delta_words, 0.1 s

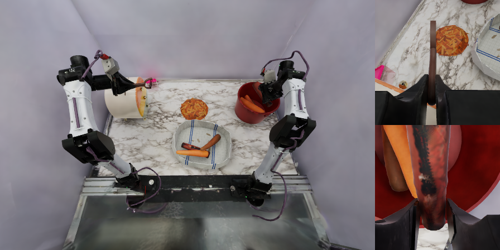R 456 669 545, 3 90 43, 94 -17 29, 35. L -246 496 490, 86 26 44, 42 14 -90, 10. Camera 853, 0 87 49, 100 0 0

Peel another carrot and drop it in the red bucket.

R left 3 down 1 away 2 ccw 1 tipleft 1 close 35 L right 6 down 3 near 17 tipnear 6 tipright 3 close 10
